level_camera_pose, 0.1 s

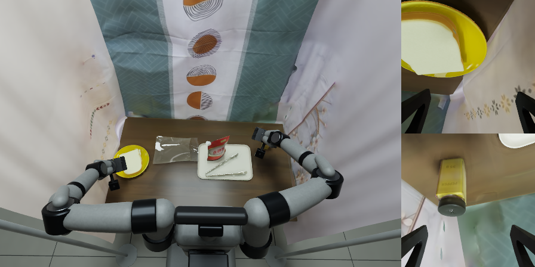R 361 1032 617, 20 86 48, -91 -1 41, 86. L -421 1044 454, -19 88 44, -95 -5 -31, 89. Camera 1186, 1 85 53, 100 -1 0
R590758404520586548409499541086 L395761364481588544405495469089

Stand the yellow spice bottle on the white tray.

R598764406520584550407501537087 L395761364481588544405495469090
